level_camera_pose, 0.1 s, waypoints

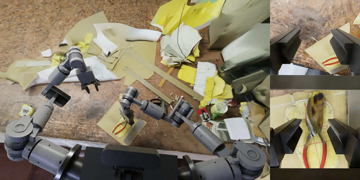R -30 1222 333, 1 100 0, 67 0 -74, 40. L -259 1062 493, 9 98 -16, 95 -3 30, 46. Camera 1257, 2 91 42, 100 -2 0
R492805333501600500567500426040 L435766373509598484595497530046

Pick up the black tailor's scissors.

R497794338499600503580502440045 L435765374509598484596496529045
